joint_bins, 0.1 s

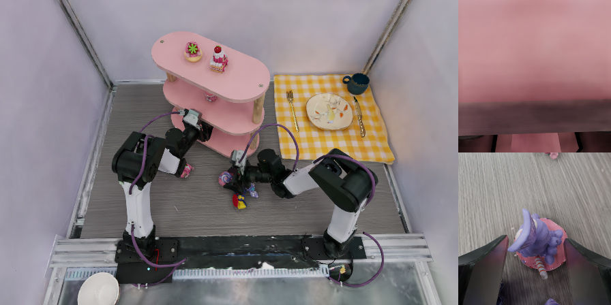R joints 42 104 33 47 -32 -13, 244 36 39, 21 92 -34, 98 -22 0, 58. L joints -18 119 42 80 16 -1, 463 109 99, 83 -55 5, -55 -83 0, 41. Camera -174 26 955, 50 0 -87, -1 -100 -1

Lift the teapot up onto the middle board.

128 128 128 128 128 128 170 128 128 128 128 128 128 0
